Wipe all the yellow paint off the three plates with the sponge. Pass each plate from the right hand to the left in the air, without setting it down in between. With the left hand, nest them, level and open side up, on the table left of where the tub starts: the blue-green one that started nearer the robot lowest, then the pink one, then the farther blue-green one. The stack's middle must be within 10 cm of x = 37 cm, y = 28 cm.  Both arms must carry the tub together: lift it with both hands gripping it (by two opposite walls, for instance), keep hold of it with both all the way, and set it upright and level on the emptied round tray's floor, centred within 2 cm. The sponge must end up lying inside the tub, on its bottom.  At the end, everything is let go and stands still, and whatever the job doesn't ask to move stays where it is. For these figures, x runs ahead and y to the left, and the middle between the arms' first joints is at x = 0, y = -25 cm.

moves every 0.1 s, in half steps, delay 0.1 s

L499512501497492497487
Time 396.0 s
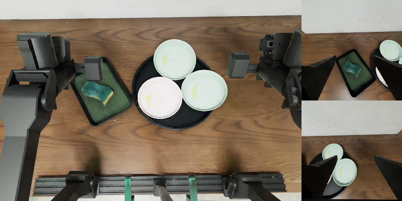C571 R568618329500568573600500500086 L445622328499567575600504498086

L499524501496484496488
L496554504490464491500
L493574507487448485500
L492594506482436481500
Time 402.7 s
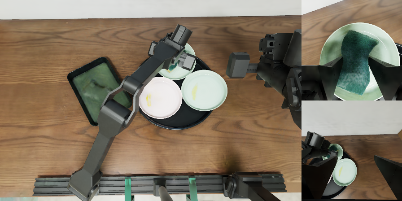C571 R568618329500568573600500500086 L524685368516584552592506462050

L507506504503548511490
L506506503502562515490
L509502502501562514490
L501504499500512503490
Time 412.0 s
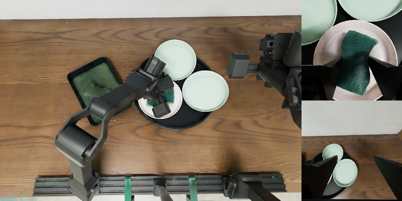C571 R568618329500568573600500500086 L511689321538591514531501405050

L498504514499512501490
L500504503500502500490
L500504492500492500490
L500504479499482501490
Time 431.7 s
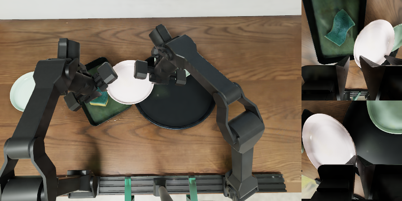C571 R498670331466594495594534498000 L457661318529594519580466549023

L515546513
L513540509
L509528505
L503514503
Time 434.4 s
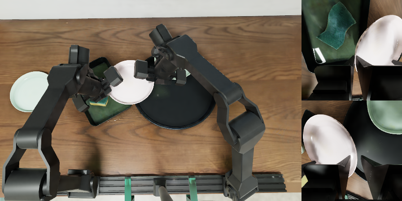C571 R498670331466594496594534499023 L459669319529594520580465549001

hold
hold
R506486500
R510470498
R533458508503506500500 L483502498500494500499
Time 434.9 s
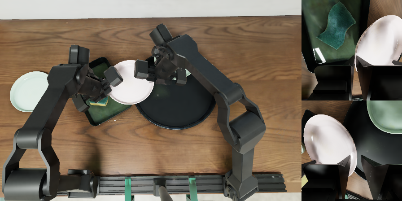C571 R499668331466594496594534499023 L459669319529594520580465549001

R552454517504510501500 L464502495500488500499
R585476537510522501500 L420504490500474500499
R609498553514530502500 L386504486501466499499
R625512562514536502500 L360504481501456499499
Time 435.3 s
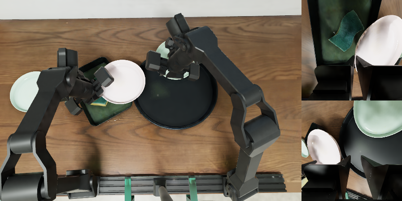C571 R514662338465593506593536489023 L445670318526594524571465561001

R626510563516536503500 L355502479501454501499
R623516560516536503500 L352502479500452500499
R619524559516536503500 L352502479501454499499
R587556544510526501500 L350502480503454500499
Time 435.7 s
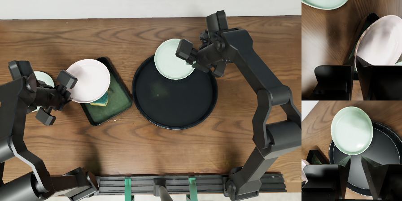C571 R537664349466591522588539472023 L419670314518593531551464578001

R554582527507516501500 L352504479503454500499
R519574512 L350502480501452499499
R506554503 L349502479501452499499
R499522501 L373524482500460500499
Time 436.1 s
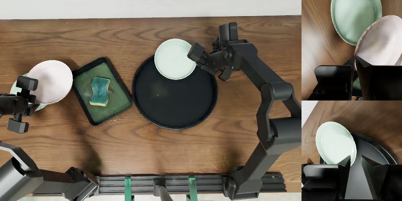C571 R547678354468590530584541465023 L384671309506593537519463591001

R499508499 L394548485500466500499
L440554494500482500499
L474548498501492501499
L499526501
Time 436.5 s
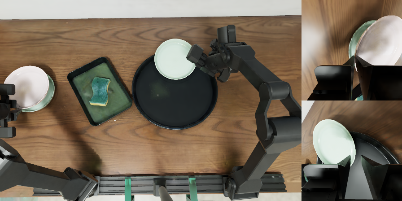C571 R547679354468590530584541465023 L371681307500593537505463593001

L499508499
hold
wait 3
R499512504 L500510500
R496522510501500499500 L500520500500496500499
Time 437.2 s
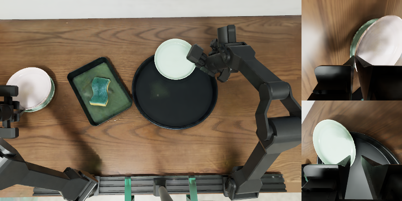C571 R547680354468590530584541465023 L371682307500593537505463593001

R488534513 L499526501
R485540516 L499524501
R489534515 L499512499
R493524510 L500506500
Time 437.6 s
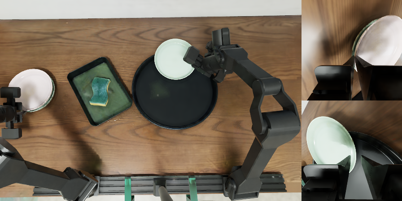C571 R544687356468590530584541465023 L371686307499593537503463593001

R495510506 L501502501
R499504501
hold
hold
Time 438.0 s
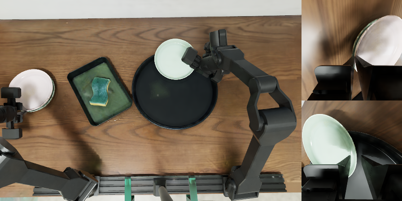C571 R544688357468590530584541465023 L371686307499593537503463593001

hold
R500500500500500500476 L500500500500500500523
R500502500500500500476 L500502500500500500523
R500500500500500500490 L500500500500500500519
hold
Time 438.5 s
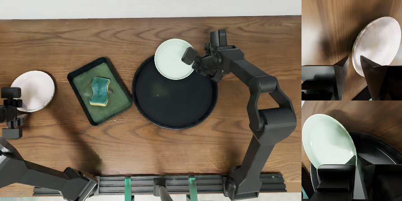C571 R544688357468590530584541466001 L370686307499593537503463593025

hold
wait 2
R500492500 L500486494
R500482500 L501472487
R500458500 L512440478500504500500
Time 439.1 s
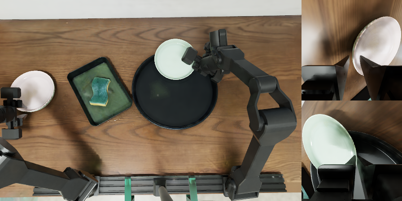C571 R544687357469590530584541465001 L371684306499593537503463593024

R500438500 L521418473500508500500
R493424496500496500499 L563430490500522500500
R482424490 L601454505499534501500
R458446475496488499499 L627472521499542501500
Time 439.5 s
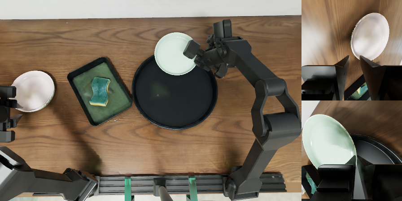C571 R543674356468590529585541466001 L382671304504593536516463592024

R436468464493482499499 L634478525499544501500
R420488454489476498499 L637480524499546499500
R411496449489474498499 L636478523499546499500
R407498448489474498499 L636476523500546500500
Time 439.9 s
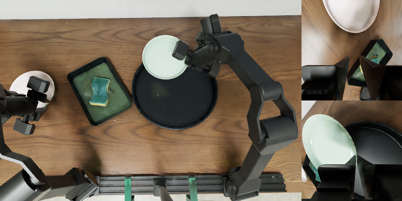C571 R527669348466592518590538476001 L409667309515593532544464583024

R408500446487474499499 L639478526499546501500
R408498446487472499499 L637478524499546501500
R410500448489474498499 L637476524500546500500
R423500457491478498499 L624478521500542500500
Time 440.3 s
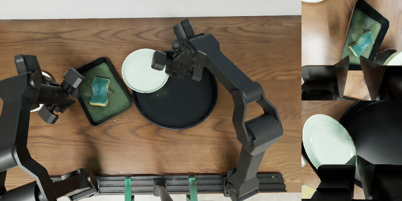C571 R508670337465594504593535491001 L438662314524594525568465564024

R434500462490480499499 L616478521500538500500
R458500475493488499499 L581486514500526500500
R471498484497492500499 L553490510500516500500
R487498494 L520496505500506500500
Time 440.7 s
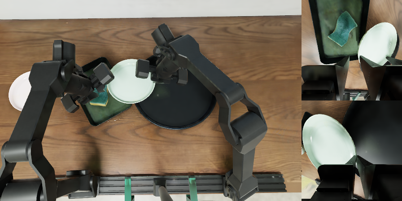C571 R498670331466594496594534499001 L455659317529594520580465549024

L506496503
hold
hold
hold
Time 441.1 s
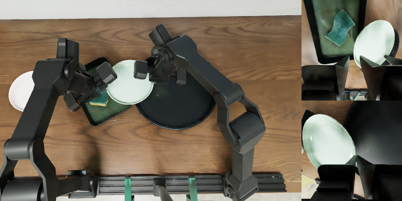C571 R498670331466594496594534499001 L456659317529594520580465549024

hold
L504510501
L507524504501500501500
L512536508
L513544512
L512538508
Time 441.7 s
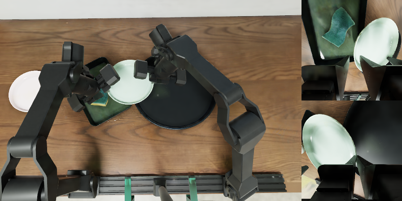C571 R498670331466594496594534499001 L458665318528594520580465548024

L509528505
L503514503
L501504501
hold
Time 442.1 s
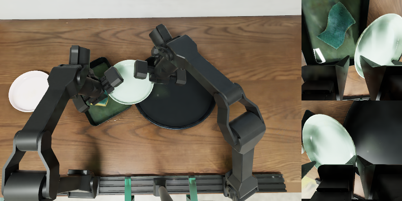C571 R498670331466594496594534499001 L459669319528594520580465548024

hold
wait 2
L499500501501500499476
L500500500501502499476
L500500500500500500489
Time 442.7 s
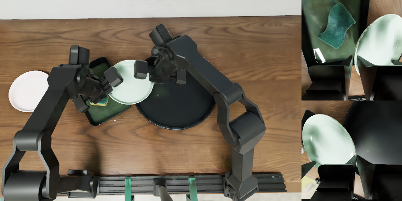C571 R498670331466594496594534499001 L459669319528594521580465548005

hold
hold
hold
hold
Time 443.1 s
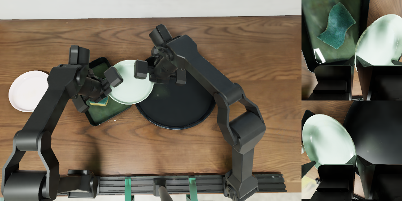C571 R498670331466594496594534499001 L459669319528594521580465548001

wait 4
R501502501500500500523
R500502500500500500523
R500500500500500500518
hold
hold
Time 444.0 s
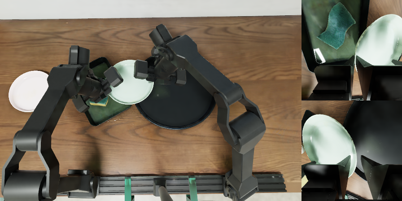C571 R498670331466594496594534499023 L459669319528594521580465548001

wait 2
R506486500
R510474498
R506458503503496500500 L483502498500494500499
R497452506508492500500 L464502495500490500499
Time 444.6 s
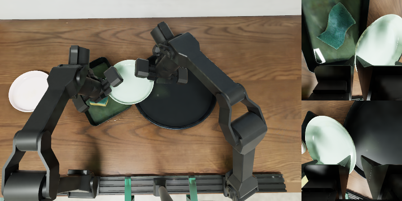C571 R499665331466594496594534499023 L458669319528594521580465549001

R468470509516484501500 L422504488500476500499
R445494513520480499500 L389504486501464499499
R431506516523476499500 L363506481501456499499
R431506516523476499500 L357506479499454499499
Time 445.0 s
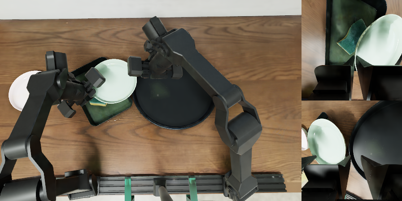C571 R489662333466594503593533516023 L438669317523593527566464566001

R433504517524476500500 L353504478499454499499
R433504517524478500500 L353504480501454499499
R430510518524476500500 L352504479501454499499
R430516518524474500500 L355504479500454500499
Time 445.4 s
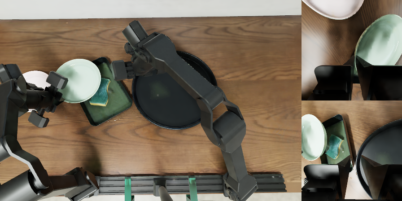C571 R475663336464592513589529536023 L408670313514593534541463583001

R437542516521478500500 L353502480500454500499
R447566514518482501500 L355504479501452499499
R471564509510490498500 L369522481501458499499
R490546502 L387542484501464499499
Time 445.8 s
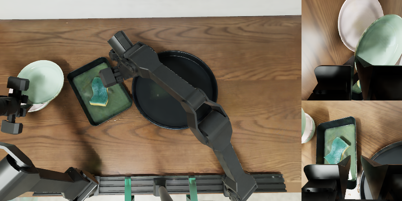C571 R465672338462590519583525550023 L382671309505593537517463591001

R499518501 L437550492500480500499
R501508501 L474546496500492500499
L497526500
L500510500
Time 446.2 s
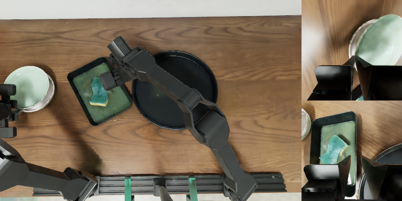C571 R464676338462591519583524551023 L371681307500593537504463593001

hold
hold
L499510499
L500522500
L500524500
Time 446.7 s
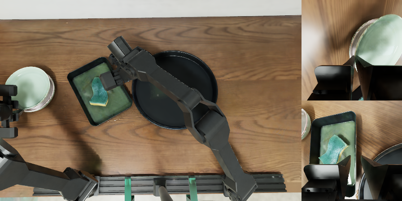C571 R464676338462591519583524551023 L371682307500593537504463593001

L500522500
L500512500
L500506500
hold
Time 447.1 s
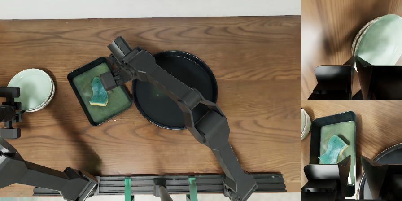C571 R465676338462591519583524551023 L371685307500593537504463593001

hold
L500500500499500501523
L500500500500500503523
L500502500500500500519
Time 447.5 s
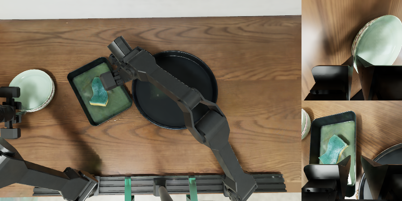C571 R465676338462591519583524551023 L371685307500593537505463593026

hold
hold
hold
hold
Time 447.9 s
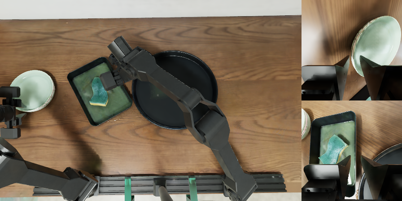C571 R465676338462591519583524551023 L371685307500593537505463593024

L501486493
L501470487
L510442480500506503500
L521422473499512504500
L563440493498534509500
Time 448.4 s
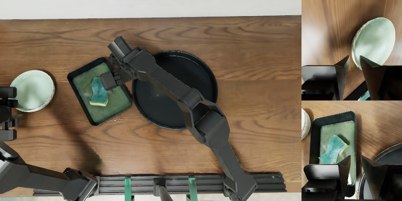C571 R465676338462591519583524551023 L373675303500593537509464593024

L601466513496552510500
L629490528495566512500
L635494530495572514500
L638496533495574514500
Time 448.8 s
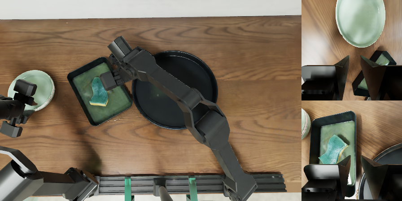C571 R465676338462591519583524551023 L396670308508594533549468581024

L638496533495572514500
L619506530496562513500
L600516526498552511500
L556528518497528506500
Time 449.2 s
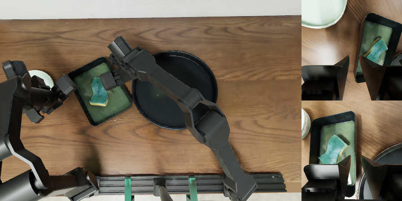C571 R465676338462591519583524551023 L422671314513596526582475552024

L525532514500510503500
L503522506
L500508503
hold
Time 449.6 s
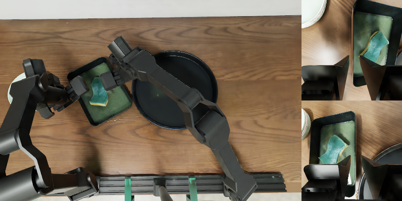C571 R465676338462591519583524551023 L425676316513596525584476548024

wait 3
R493512505 L502514504
R488528508 L502530510
R482540511 L505544513
R479548511 L506548514
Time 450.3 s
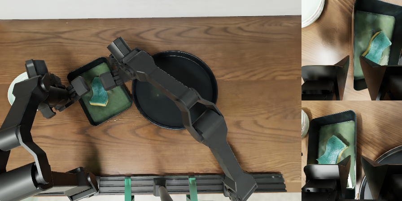C571 R463679340462591519583524551023 L425679317513596525585476548024

R481540512 L505542510
R485530508 L505534507
R492514503 L503516506
R496504502 L501506501
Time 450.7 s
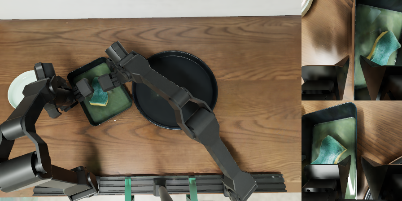C571 R460687341462591519583524551023 L426687319513596525585476548024

hold
hold
hold
R500500500500500500476 L501500499499500499476
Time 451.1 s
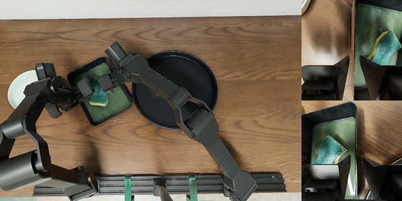C571 R460687341462591519583524551023 L426687319513596525585476548024

R500500500500500500476 L501500499499500499476
R500500500500500500490 L500500500500500500489
hold
hold
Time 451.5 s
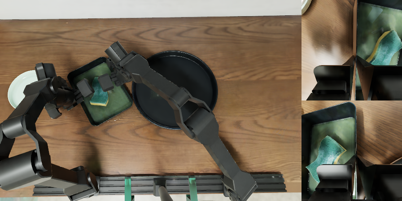C571 R460687342463591520583523551002 L426687318513596524584477548002

hold
R501490499 L501490501
R504482498 L503480500
R510456498500502500498 L509454502
R514432499 L513432504501502501498
R547440499501506501498 L544442508501506501498
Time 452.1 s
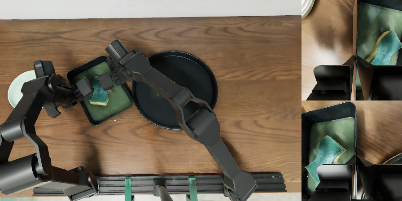C571 R462682342463591519583523550002 L427682318513596524585477548002

R576462496500508500498 L571464511501510499498
R599488498500512500498 L594484515501510499498
R605494498501512501498 L599492516501510499498
R607500498500512500498 L600496515500512500498
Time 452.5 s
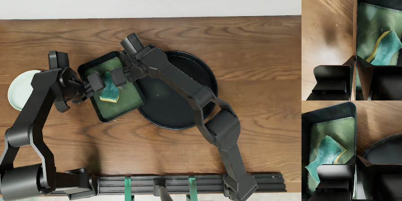C571 R477676341465591521587523544002 L442676320514596523588477542002

R607496498500512500498 L601496516501512499498
R607496495501512501498 L601496516503512500498
R609498496501512501498 L603496515500512500498
R607496498500512500498 L601494516500512500498
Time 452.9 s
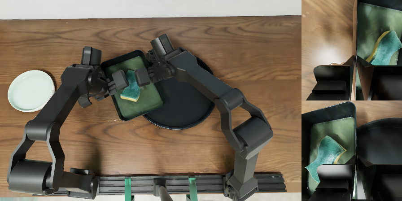C571 R502675341467591525590523536002 L464675323516596522591477533002

R607496498500512500498 L601494516501512499498
R606498496503512500498 L601496516503512500498
R606498496503512500498 L601498516503510500498
R606496496500512500498 L601494516501510499498
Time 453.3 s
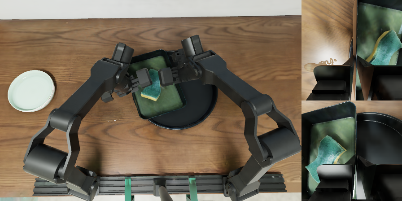C571 R521675340469591527593523529002 L482675326518596521594477526002

R605496498500512500498 L601494516500512500498
R582516499500510500498 L579514515500510500498
R561534498500506500498 L559532510501506499498
R527534500 L529536507
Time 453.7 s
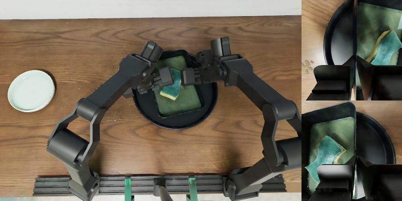C571 R540677340471591529595523522002 L500677328520596519595477519002

R508526500 L510528504
R499512501 L499512504
hold
hold
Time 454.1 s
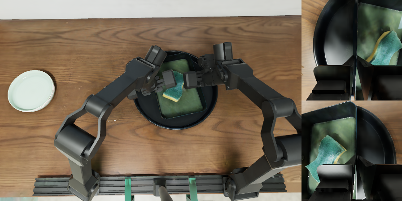C571 R542682340471591529595523522002 L502682328520596519595477519002

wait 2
R499510501 L501512501
R499524501 L501524501
R499528499 L499528501
R499524499 L499526499
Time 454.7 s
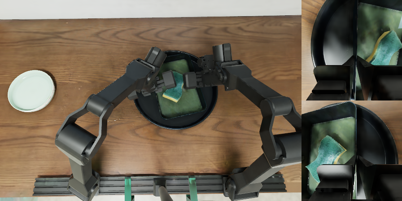C571 R542685340471591530595523522002 L502685329520596519595476519002

R499514499 L500514500
R500504500 L500504500
hold
hold
